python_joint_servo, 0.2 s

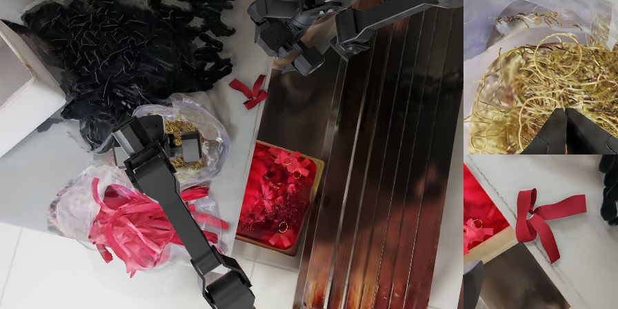R joints -37 53 48 -61 -16 -30, 176 -264 158, 28 39 -88, 81 -59 -1, 86. L joints 20 138 127 -58 12 25, 375 -29 95, 12 -40 -91, -94 -33 2, 0. Camera 182 84 1322, 2 -10 -99, -97 -23 0
right.servo_j([-0.648, 0.917, 0.845, -1.073, -0.281, -0.528])
right.gripper.move(0.086)
left.servo_j([0.350, 2.405, 2.224, -1.012, 0.206, 0.428])
left.gripper.move(0.000)

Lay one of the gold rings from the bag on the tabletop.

left.servo_j([0.350, 2.392, 2.229, -1.020, 0.208, 0.428])
